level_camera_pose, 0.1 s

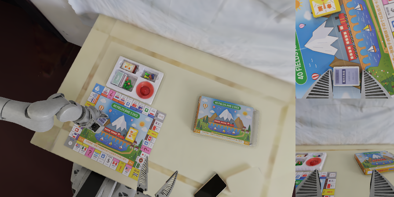R 54 670 -142, 40 34 85, 91 -1 -42, 119. L -252 859 42, 10 99 -9, -64 0 -77, 70. Camera 878, 0 98 19, 100 0 0
R513667215540534585591499458119 L437715261510599491436500423070

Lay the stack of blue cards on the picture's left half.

L437713260510599491436500423070
